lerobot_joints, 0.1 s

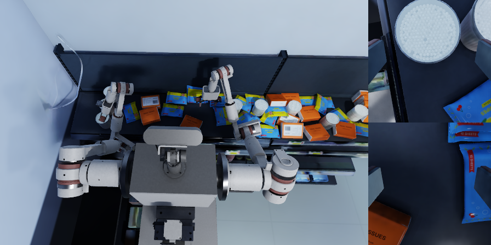R joints 150 -93 -109 -85 18 135 25, 499 -156 78, 13 1 -99, 5 -100 0, 78. L joints -117 -99 119 -125 46 154 -67, 393 416 118, 8 42 -91, 98 -18 0, 77. Camera -198 -33 1171, 47 1 -88, 3 -100 0
{"right_j1.pos": 149.7, "right_j2.pos": -93.5, "right_j3.pos": -108.7, "right_j4.pos": -84.9, "right_j5.pos": 18.4, "right_j6.pos": 134.6, "right_j7.pos": 24.7, "right_grip.pos": 100, "left_j1.pos": -117.0, "left_j2.pos": -99.1, "left_j3.pos": 118.8, "left_j4.pos": -125.4, "left_j5.pos": 46.2, "left_j6.pos": 154.4, "left_j7.pos": -66.8, "left_grip.pos": 98}

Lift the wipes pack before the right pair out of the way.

{"right_j1.pos": 143.0, "right_j2.pos": -85.8, "right_j3.pos": -106.9, "right_j4.pos": -100.4, "right_j5.pos": 21.1, "right_j6.pos": 135.8, "right_j7.pos": 21.9, "right_grip.pos": 100, "left_j1.pos": -117.0, "left_j2.pos": -99.1, "left_j3.pos": 118.8, "left_j4.pos": -125.4, "left_j5.pos": 46.2, "left_j6.pos": 154.4, "left_j7.pos": -66.8, "left_grip.pos": 100}
